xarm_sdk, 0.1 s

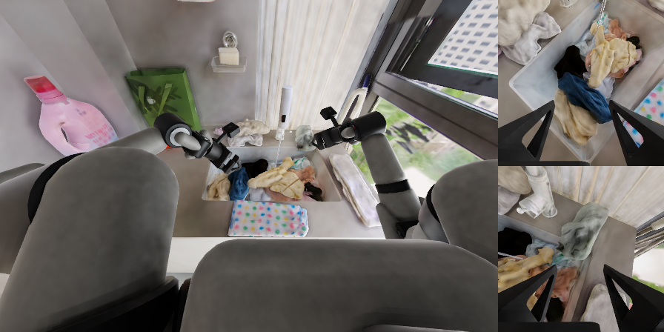R 595 -250 94, 68 13 -72, 35 -92 16, 76. L 465 129 93, 41 -46 -79, -75 -66 0, 89. Base. Camera 64 61 471, 70 0 -71, 0 -100 0
right.set_servo_cartesian([595.1, -250.5, 94.3, 167.4, -42.7, 29.2])
right.set_gripper_position(715)
left.set_servo_cartesian([464.7, 128.7, 93.3, 180.0, -37.6, -48.4])
left.set_gripper_position(843)
base.move(0.0, 0.0, 0.0)

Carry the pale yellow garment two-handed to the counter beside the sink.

right.set_servo_cartesian([572.7, -248.2, 91.9, 164.8, -40.9, 38.3])
right.set_gripper_position(330)
left.set_servo_cartesian([465.7, 127.0, 88.7, 181.0, -35.4, -50.9])
